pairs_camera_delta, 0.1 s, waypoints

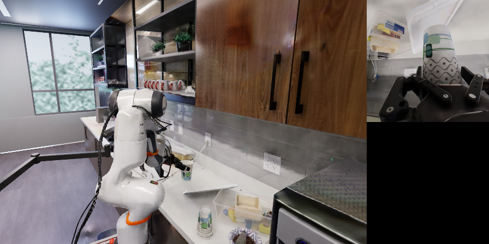R 22 277 1323, 81 43 39, -33 -20 92, 85. Camera 786, 0 -98 -21

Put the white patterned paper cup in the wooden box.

position x=+50 y=-4 z=-37 rotation rx=-0.4 ry=-0.7 rz=+0.4
